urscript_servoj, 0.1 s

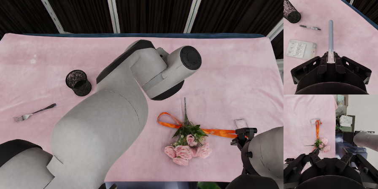R joints 0 -41 1 -154 0 112 45, 324 -244 304, -2 -2 -100, -100 -3 2, 85. L joints -29 39 1 -95 27 135 -139, 643 -23 84, 21 27 -94, 74 -67 -3, 19. Camera 283 -10 846, 36 4 -93, 7 -100 -2
servoj([0.0027, -0.7114, 0.0193, -2.6900, -0.0050, 1.9604, 0.7789]) # right
rq_move(0) # right
servoj([-0.5053, 0.6849, 0.0238, -1.6554, 0.4762, 2.3485, -2.4341]) # left
rq_move(199) # left

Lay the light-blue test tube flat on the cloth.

servoj([-0.5457, 0.7412, 0.0580, -1.6144, 0.5325, 2.3885, -2.4797]) # left
rq_move(255) # left
